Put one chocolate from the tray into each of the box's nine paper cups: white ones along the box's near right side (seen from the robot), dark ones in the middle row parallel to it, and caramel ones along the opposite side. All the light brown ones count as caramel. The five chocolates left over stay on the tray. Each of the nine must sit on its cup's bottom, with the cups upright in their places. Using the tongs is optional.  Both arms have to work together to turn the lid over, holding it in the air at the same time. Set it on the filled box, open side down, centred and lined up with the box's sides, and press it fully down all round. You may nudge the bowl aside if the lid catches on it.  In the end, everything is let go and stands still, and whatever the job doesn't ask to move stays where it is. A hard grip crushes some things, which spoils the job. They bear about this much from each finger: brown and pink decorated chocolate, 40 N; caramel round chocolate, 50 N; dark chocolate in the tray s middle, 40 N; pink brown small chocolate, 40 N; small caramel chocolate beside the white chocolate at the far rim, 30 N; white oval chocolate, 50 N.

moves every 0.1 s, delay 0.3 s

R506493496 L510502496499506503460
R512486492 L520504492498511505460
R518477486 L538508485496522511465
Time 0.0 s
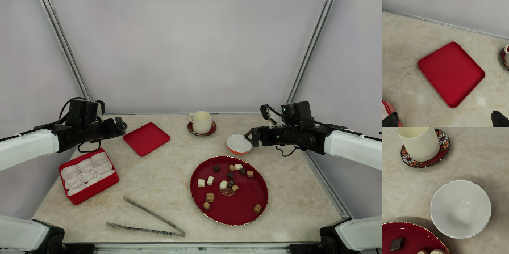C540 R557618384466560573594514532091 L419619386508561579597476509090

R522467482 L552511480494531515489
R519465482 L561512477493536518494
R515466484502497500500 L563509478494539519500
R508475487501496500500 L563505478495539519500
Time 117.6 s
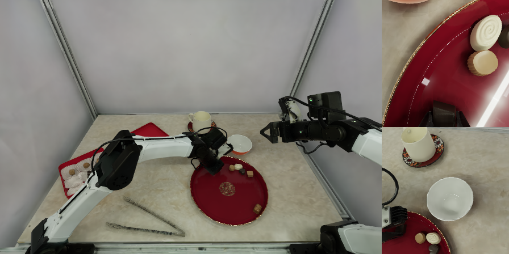C540 R567606376466559573594514532091 L521664374537588530558504418022

L495459498
L492444496
L483436493499498501500
L476427492500496500500
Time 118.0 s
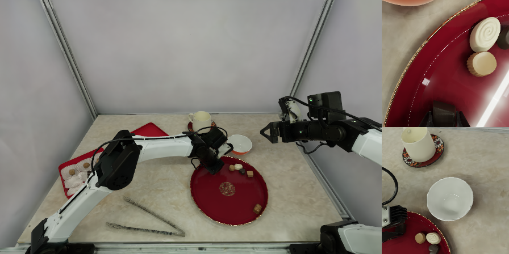C540 R567606376466559573594514532091 L522663374537588530558504418022

L466426492500492499500
L459431493501487498500
L442451492500480500500
L426472493499474502500
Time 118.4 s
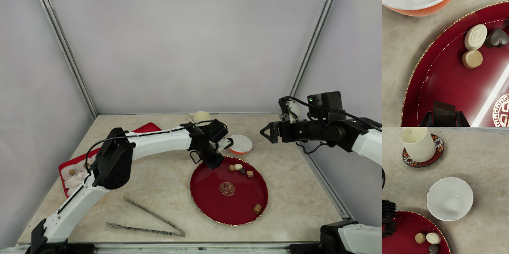C540 R567606376466559573594514532091 L519652372536589529558504419022

L414487495499468502500
L410489498501464500500
L411485501504462497500
L413482501505461496500
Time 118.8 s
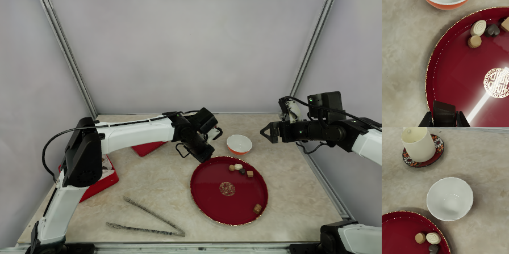C540 R567606376466559573594514532091 L505639367531589533569503428022

L413483501506460496500
L412487500505460497500
L409492498505460499500
L407494496504461500500
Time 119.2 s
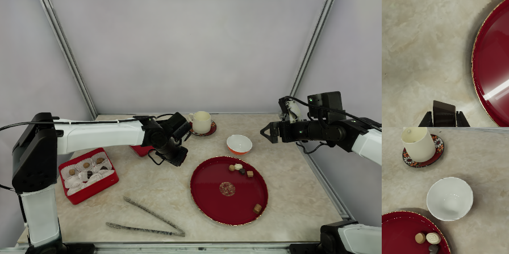C540 R567606376466559573594514532091 L479639364516590540589504454022

L405496494503461501500
L403497491502461501500
L401499487501461503500
L401502484500462504500
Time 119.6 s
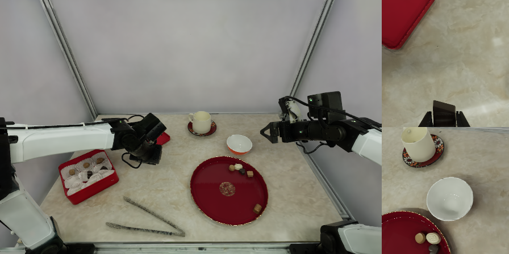C540 R567606376466559573594514532091 L455636363503589546599502489022

L401503482499462504500
L401505480498463505500
L401505478497463505500
L403505477497465505500
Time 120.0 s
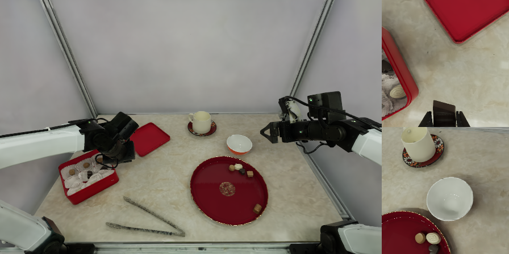C540 R567606376466559573594514532091 L429635362489588546597499525022

L412510476496468505500
L420515476496471505500
L437522477495477505500
L448526480496482504500
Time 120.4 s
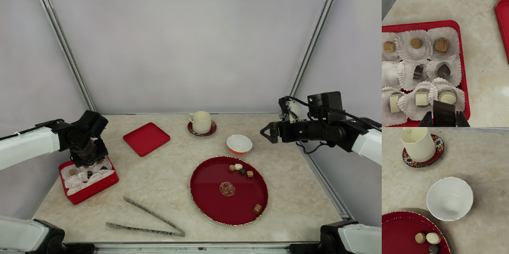C540 R567606376466559573594514532091 L402634359473588539580498559022

L464523486498488504500
L473520490499491504500
L484513493499496503500
L490510493498498503500
